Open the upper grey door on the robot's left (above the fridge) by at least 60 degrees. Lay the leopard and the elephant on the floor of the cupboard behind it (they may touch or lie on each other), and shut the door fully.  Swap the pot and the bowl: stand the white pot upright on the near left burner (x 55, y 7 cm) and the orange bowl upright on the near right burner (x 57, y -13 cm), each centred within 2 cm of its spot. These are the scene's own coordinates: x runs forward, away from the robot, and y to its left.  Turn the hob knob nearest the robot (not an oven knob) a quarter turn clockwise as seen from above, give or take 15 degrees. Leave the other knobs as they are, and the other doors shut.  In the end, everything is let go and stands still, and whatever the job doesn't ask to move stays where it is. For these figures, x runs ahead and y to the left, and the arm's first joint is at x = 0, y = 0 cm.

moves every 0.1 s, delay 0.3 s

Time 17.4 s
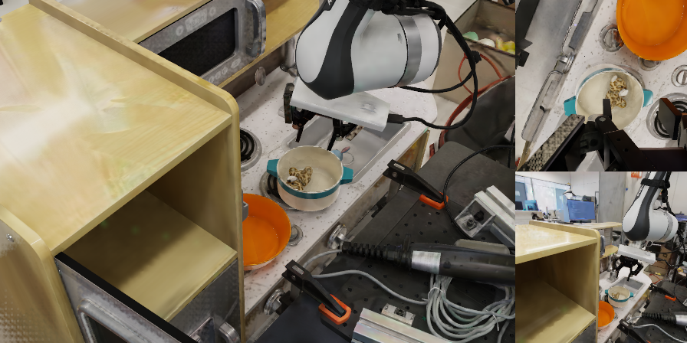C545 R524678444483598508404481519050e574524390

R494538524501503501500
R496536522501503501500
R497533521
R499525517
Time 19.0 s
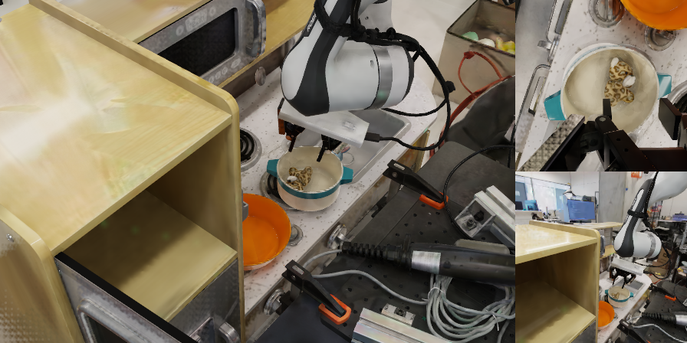C545 R522697457482598509406480526050e568541404

R501510504
R501508503
R501504502
hold
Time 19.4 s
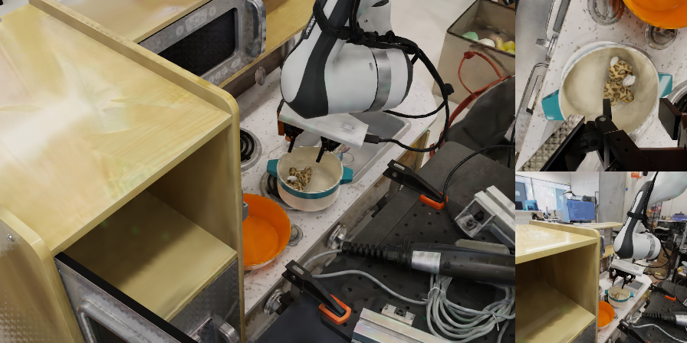C545 R522698458482598510405480526050e568542405

hold
R500497500
R500498499
R500498499
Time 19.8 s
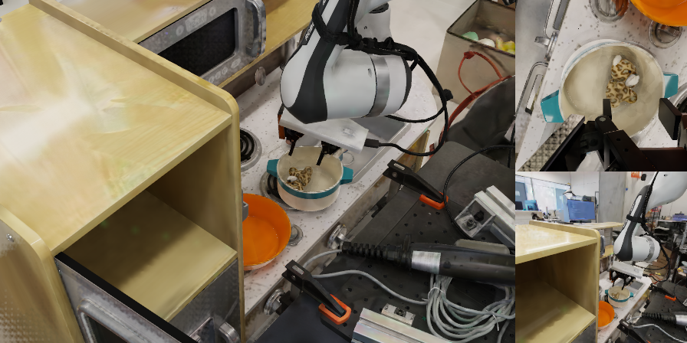C545 R523700458482598510405480525050e567544406

R500498498
R500498498
R500498498
R500498498
R500498499
R501498499
R501498499
R501498499
R501498499
R501499498
R501499498
R501500498
R501500498
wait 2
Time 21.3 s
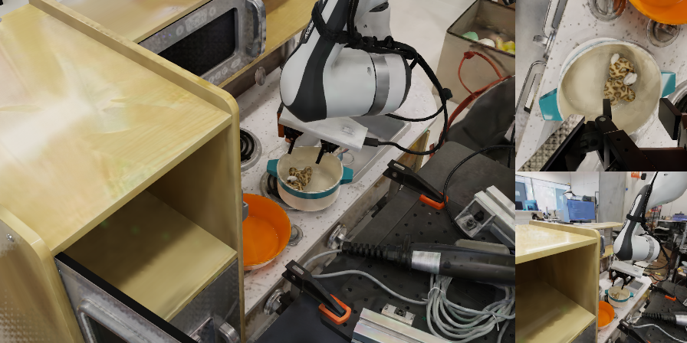C545 R522700459481598510405479525050e568544406

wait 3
R499506502501503501505
R499511503503506502505
R497523505504508503505
R495534507506509503500
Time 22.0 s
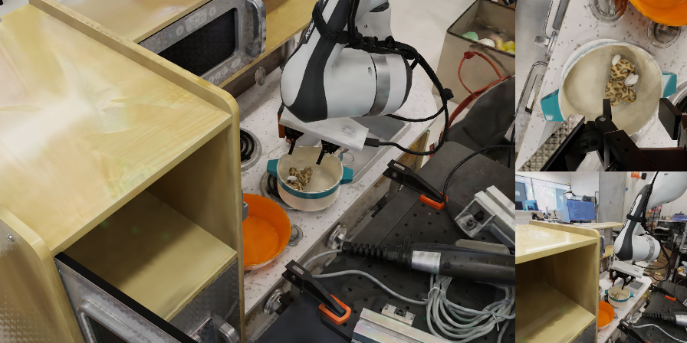C545 R522700458482598510406479525051e568544406

R495533507505508502500
R493536508504506502500
R491535510503504502500
R491529510502504502500
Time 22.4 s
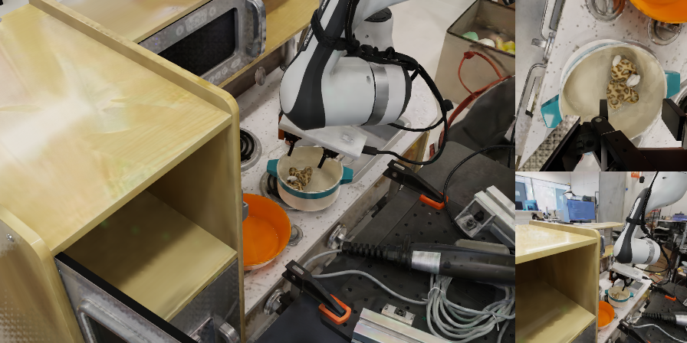C545 R523703458481597513407477530056e567546408

R492527510502503501500
R493525509502503501500
R494523509503503501500
R494521508503503501500
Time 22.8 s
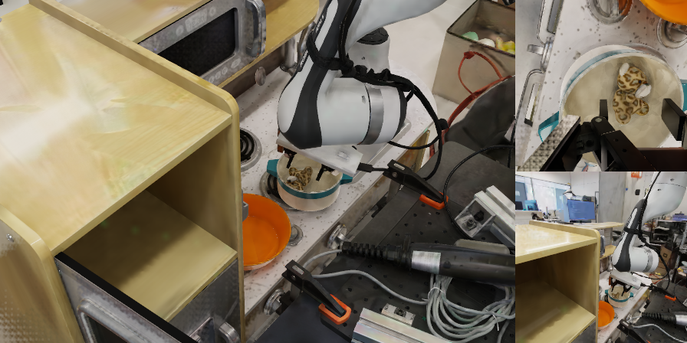C545 R522710458481597514408477531056e565553410

R494520508503502501486
R494520508503502501486
R494520508503502501489
R493520507503502501500
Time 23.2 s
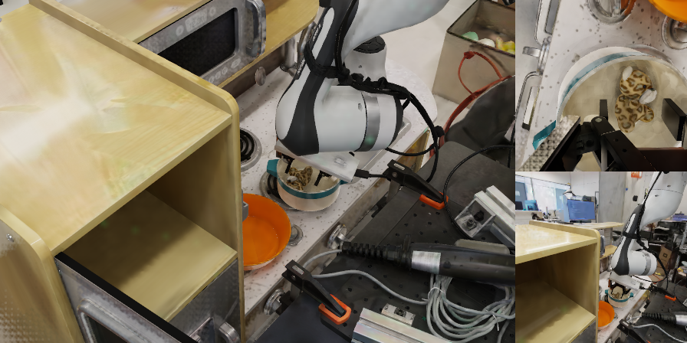C545 R522714459481597514408477532055e565556412

R494518507503502501500
R494515506502502501500
R495513506
R495511505
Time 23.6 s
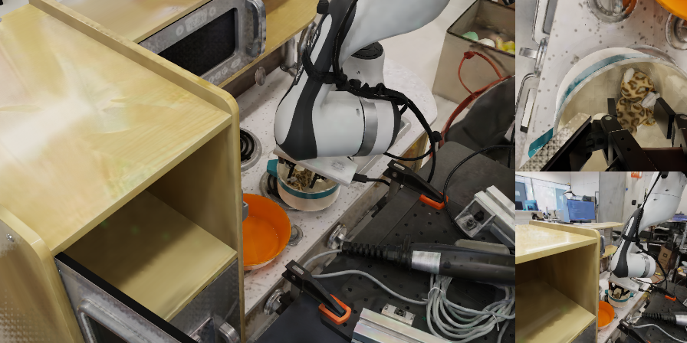C545 R522716459481597515408477532042e564559412

R496510505
R496510505
R496509504
R497507503
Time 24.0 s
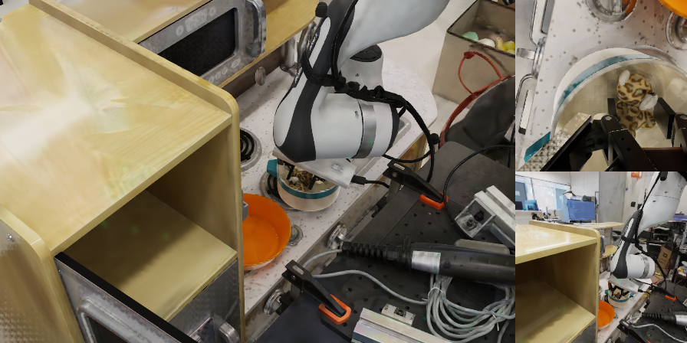C545 R521717459480597515408477533042e564560413

R498504502
R499501501
hold
hold
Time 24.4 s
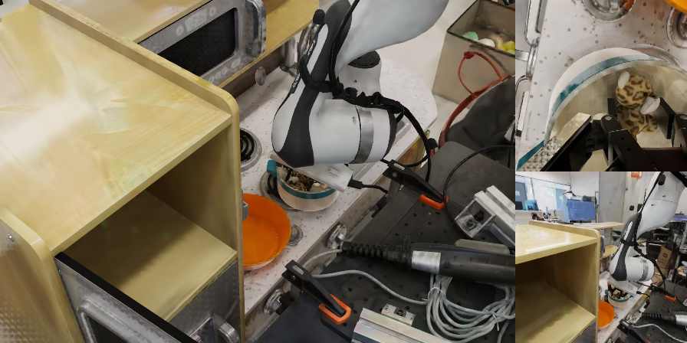C545 R520720460480597516409475534042e563563413

hold
hold
R502499500
hold
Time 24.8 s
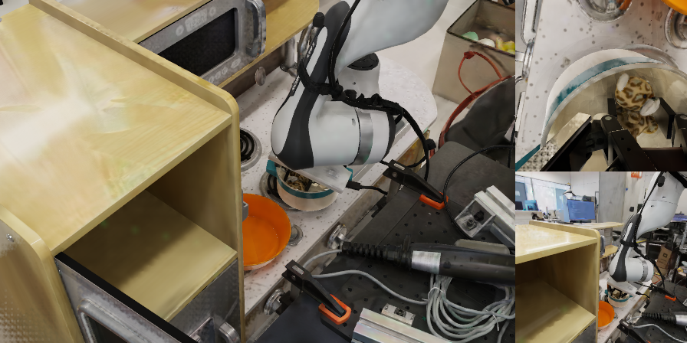C545 R520720461480596517409475534042e563563414

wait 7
R501499499500500500460
R500499498500500500460
R499499498500500500462
R499499498500499500470
R499499498500500500470
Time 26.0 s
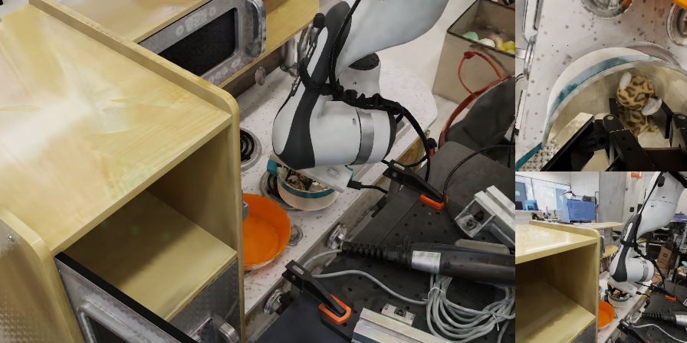C545 R520720461480597517409475534035e563563413

R499499499500500500470
hold
hold
hold
